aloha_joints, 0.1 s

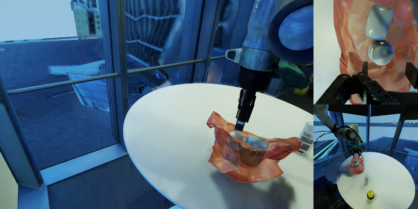R joints 8 15 2 -124 0 137 -24, 554 100 149, 0 0 -100, -58 81 0, 62. Camera 299 555 448, 74 -47 -48, -52 -85 4
[0.140, 0.264, 0.042, -2.159, 0.000, 2.389, -0.425, 0.70]

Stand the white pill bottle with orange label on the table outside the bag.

[0.137, 0.274, 0.042, -2.171, 0.000, 2.410, -0.427, 0.70]
